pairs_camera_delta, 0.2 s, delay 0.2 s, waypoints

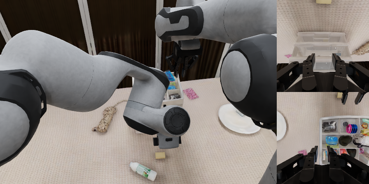R 176 -81 850, 3 75 66, -100 7 -4, 22. L 86 119 821, -3 15 99, -100 7 -4, 40. Camera 799, -3 -74 -67

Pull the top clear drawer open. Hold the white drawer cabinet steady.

R: position x=+10 y=+45 z=+26 rotation rx=+0.1 ry=+0.0 rz=+0.0 | L: position x=+5 y=-25 z=+44 rotation rx=+0.1 ry=-0.1 rz=+0.0 grip=+1
